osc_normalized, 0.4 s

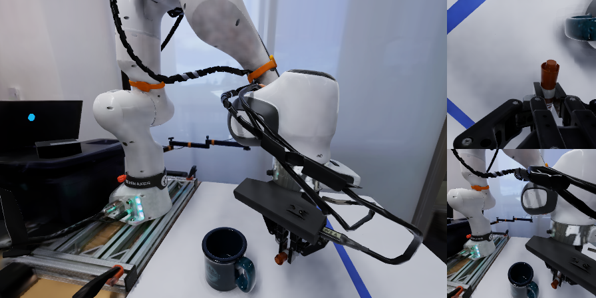R 419 -179 105, 1 5 -100, -78 62 2, 17. Camera 339 -498 414, -17 95 -28, 98 17 0

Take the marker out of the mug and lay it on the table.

[0.216, -0.010, -0.284, 0.144, -0.095, 0.091, 1.00]
